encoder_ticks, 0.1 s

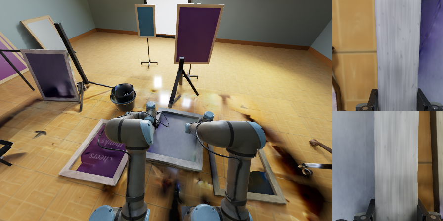R joints -92 -128 -102 -41 91 10, 605 -383 108, 0 0 -100, -21 -98 0, 51. L joints -93 -138 -81 -52 91 11, 713 63 115, 1 0 -100, -24 -97 0, 51. Camera -59 -42 1145, 70 -2 -71, -1 -100 2
1002,592,889,1577,3085,2162,51,992,475,1132,1454,3085,2171,51

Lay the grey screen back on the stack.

1003,587,889,1582,3086,2162,11,992,468,1130,1459,3086,2172,11
